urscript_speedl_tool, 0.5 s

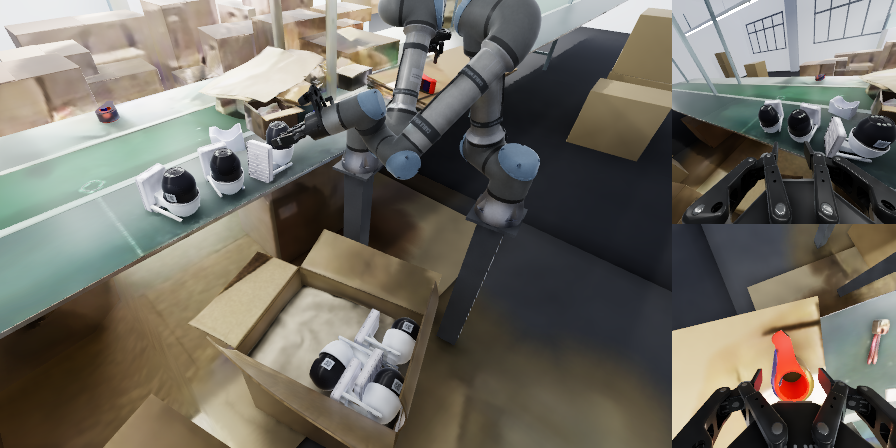R 470 554 1857, 0 100 0, -90 0 -44, 87. L -170 483 923, -87 44 22, 30 12 95, 44. Camera 756, 0 66 75, 100 0 0

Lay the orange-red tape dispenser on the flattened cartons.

halt
